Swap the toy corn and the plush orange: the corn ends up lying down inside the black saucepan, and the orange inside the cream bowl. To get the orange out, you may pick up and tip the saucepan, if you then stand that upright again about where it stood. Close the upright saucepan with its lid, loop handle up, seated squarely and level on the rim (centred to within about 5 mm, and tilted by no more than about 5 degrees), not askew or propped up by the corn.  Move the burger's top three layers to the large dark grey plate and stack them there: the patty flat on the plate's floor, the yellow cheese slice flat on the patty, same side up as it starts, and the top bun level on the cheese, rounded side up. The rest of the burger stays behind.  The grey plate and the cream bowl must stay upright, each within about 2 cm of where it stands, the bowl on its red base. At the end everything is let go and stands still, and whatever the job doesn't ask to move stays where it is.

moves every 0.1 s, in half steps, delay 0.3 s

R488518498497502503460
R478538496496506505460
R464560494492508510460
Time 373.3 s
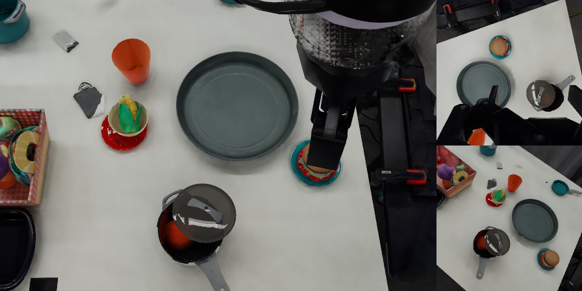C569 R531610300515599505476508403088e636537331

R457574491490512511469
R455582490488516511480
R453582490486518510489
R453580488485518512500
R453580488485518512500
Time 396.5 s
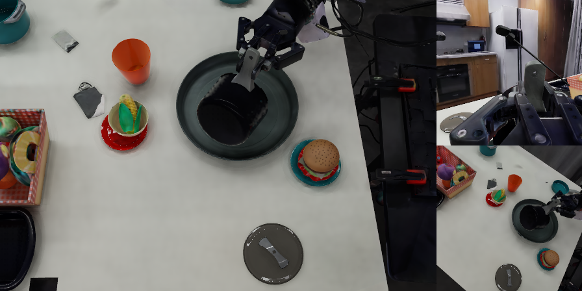C569 R513667348449487415414502551026e584568372

R493520521495502509490
R492516516498500506490
R490512516500500506490
R490512516
R490512516
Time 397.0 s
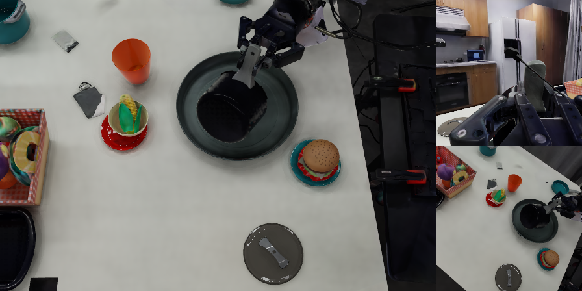C569 R514668350448481417415502552026e582572376

R493512514
R497510509
R499506504
hold
hold
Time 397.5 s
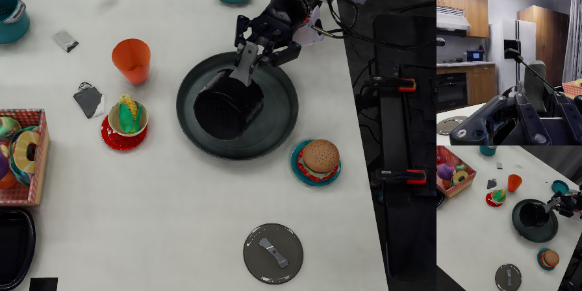C569 R512669352449480417415501552026e581574377

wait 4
R493492485512500491490
R485486471522500485490
R475480455536500477490
R468470440545502469490
R466462435551502465490
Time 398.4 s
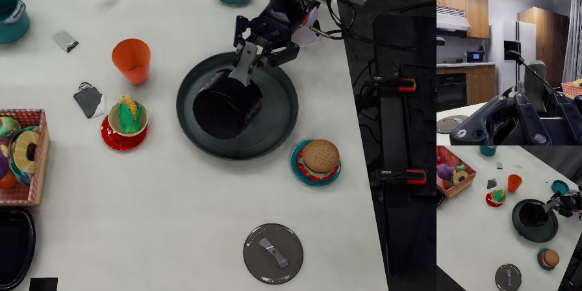C569 R512670352449479417415500552026e581576378

R464458432551506463490
R466460435551510463490
R469464438549512464490
R471470437548514466490
R471474437546514465490
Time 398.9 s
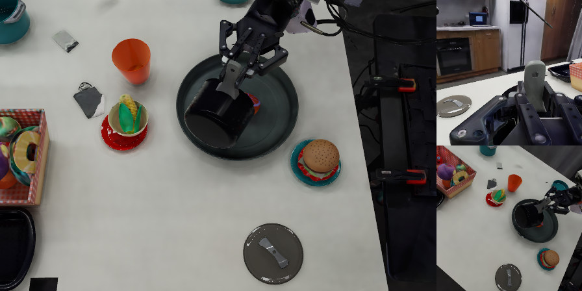C569 R505668342452511413412497548026e588559363

R472474435546512465490
R475474434546510465490
R487466436545504474490
R496458439543496481490
R504470440543488487490
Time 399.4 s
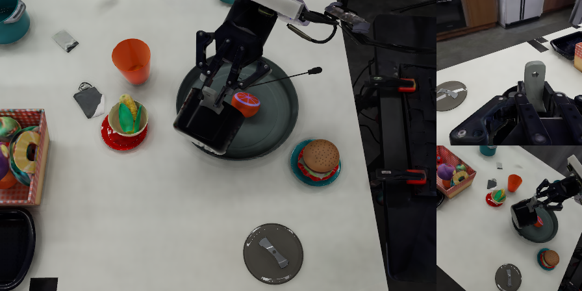C569 R497663330456546423413498549026e601546348

R508486441543484492490
R509506438544480494490
R509516433544478496490
R505522432543478498490
R503522431543478498490
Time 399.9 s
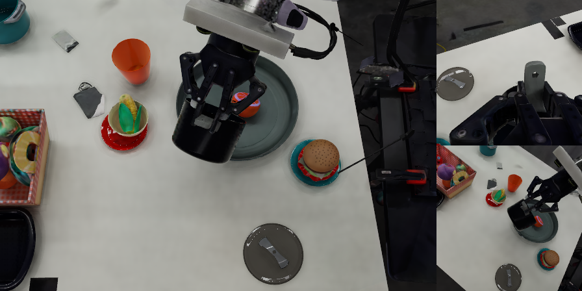C569 R496658317468570436408492537026e610542339

R501524430543476498490
R499526430543476498490
R496528428542476500490
R494532428540476499490
R492534427540476499490
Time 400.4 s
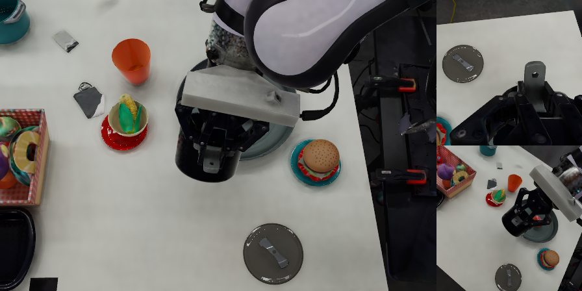C569 R499662303481586453402486513026e610542335

R491534425540476499490
R489534424540476501490
R489534422540476501490
R492540421540476499490
R494546421541474498490
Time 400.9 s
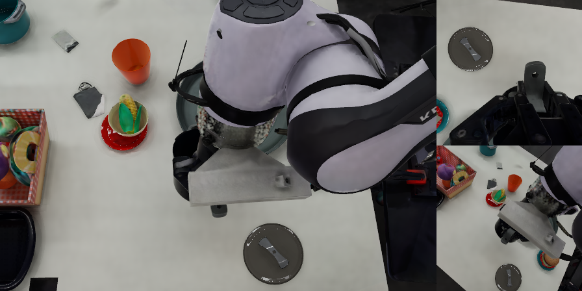C569 R501666290489597476402486487026e607543330

R494556426539476497490
R493566430539476497490
R492578440535480497490
R491584446532484499490
R489566464522492499490
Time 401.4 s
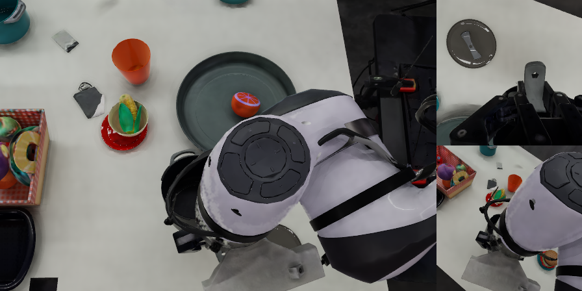C569 R501673276490599500407491464026e600548322

R490564475515496499490
R488558485511498498490
R491554490511500500490
R493542489509502499490
R497538490506502500490
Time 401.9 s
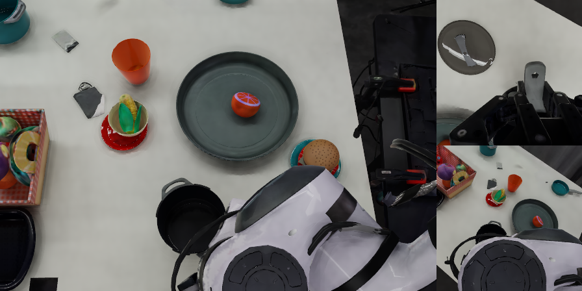C569 R501685268490598514412498452026e592555313

R497534490
R498532493
R496530494
R496528492
R494528492
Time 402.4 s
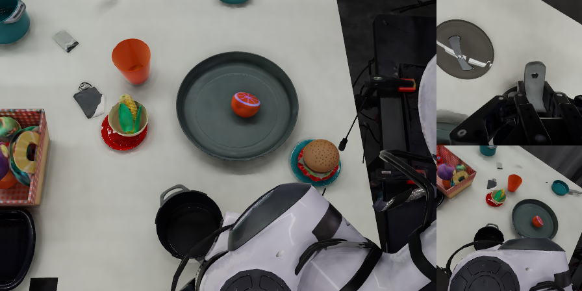C569 R501692267491598518413501451026e588559310

R495528490
R495526490
R495520490
R495514490
R495510490
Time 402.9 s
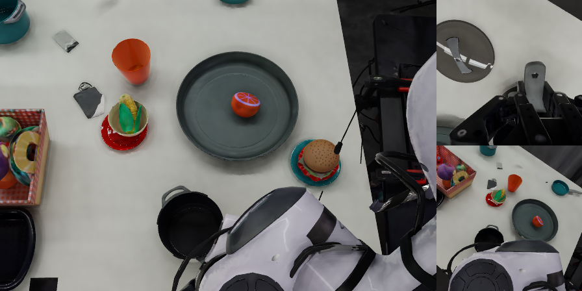C569 R501696268491598519413502451026e586561309

R495508490
R497508490
R498506493
R499504497
hold
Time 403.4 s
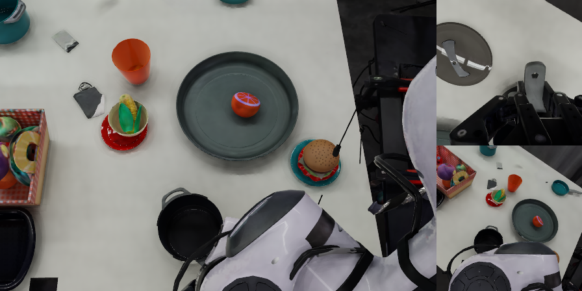C569 R501698267490598519413501452026e586562308

hold
hold
hold
hold
hold
